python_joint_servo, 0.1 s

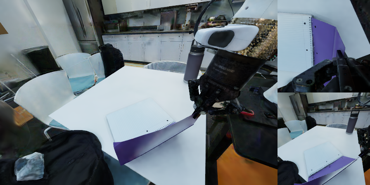R joints -1 2 40 -155 -23 169 5, 345 304 168, 21 10 -97, -80 59 -12, 2. Camera 392 548 400, 39 -71 -59, -90 -43 -7
arm.servo_j([-0.014, 0.029, 0.694, -2.711, -0.403, 2.956, 0.090])
arm.gripper.move(0.002)

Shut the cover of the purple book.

arm.servo_j([0.063, -0.043, 0.750, -2.781, -0.115, 2.963, -0.027])
arm.gripper.move(0.000)
